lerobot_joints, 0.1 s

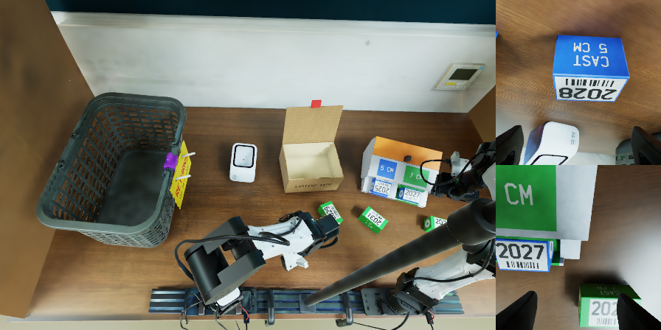R joints -34 96 72 -52 -2 -19, 302 -439 133, 23 -10 -97, -22 -98 4, 56. L joints -62 85 47 -54 -33 88, 187 103 90, 46 28 -84, -52 85 0, 75. Camera -119 211 940, 54 -3 -84, 0 -100 4
{"right_j1.pos": -33.7, "right_j2.pos": 95.9, "right_j3.pos": 71.7, "right_j4.pos": -52.3, "right_j5.pos": -2.4, "right_j6.pos": -18.8, "right_grip.pos": 56, "left_j1.pos": -62.0, "left_j2.pos": 84.7, "left_j3.pos": 46.8, "left_j4.pos": -53.9, "left_j5.pos": -33.0, "left_j6.pos": 87.6, "left_grip.pos": 76}

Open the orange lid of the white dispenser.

{"right_j1.pos": -28.2, "right_j2.pos": 92.7, "right_j3.pos": 67.1, "right_j4.pos": -44.2, "right_j5.pos": -4.5, "right_j6.pos": -10.3, "right_grip.pos": 46, "left_j1.pos": -62.0, "left_j2.pos": 84.7, "left_j3.pos": 46.8, "left_j4.pos": -53.9, "left_j5.pos": -33.0, "left_j6.pos": 87.6, "left_grip.pos": 76}
